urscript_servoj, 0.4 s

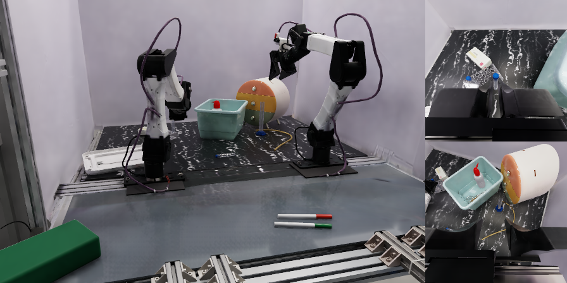R joints 3 64 72 -38 -16 -7, 323 -246 300, 82 31 -49, 35 -94 -1, 58. L joints -24 93 41 29 -32 -6, 417 203 113, 94 15 -31, 13 -99 -9, 11. Camera -997 335 456, 93 -21 -31, -22 -98 0
servoj([0.0453, 1.1159, 1.2488, -0.6699, -0.2877, -0.1249]) # right
rq_move(90) # right
servoj([-0.4228, 1.6217, 0.7178, 0.5128, -0.5622, -0.1099]) # left
rq_move(224) # left

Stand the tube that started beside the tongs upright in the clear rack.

servoj([-0.4274, 1.7094, 0.6697, 0.8843, -0.6151, -0.0605]) # left
rq_move(255) # left
